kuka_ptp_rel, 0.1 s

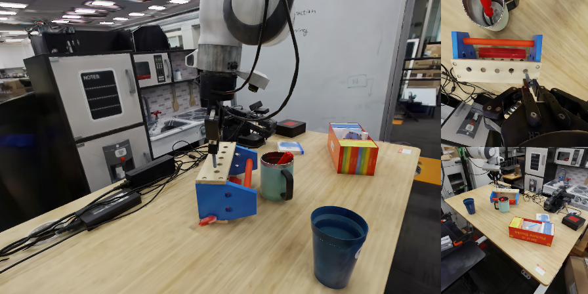R joints 2 39 14 -102 -10 147 -14, 662 183 185, 9 9 -99, -53 85 3, 17. Camera 310 562 386, 61 -70 -36, -77 -64 -6

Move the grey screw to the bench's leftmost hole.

PTP_REL {A1 -0.13, A2 0.02, A3 0.12, A4 0.01, A5 0.09, A6 -0.01, A7 -0.35}
GRIP(0.0)
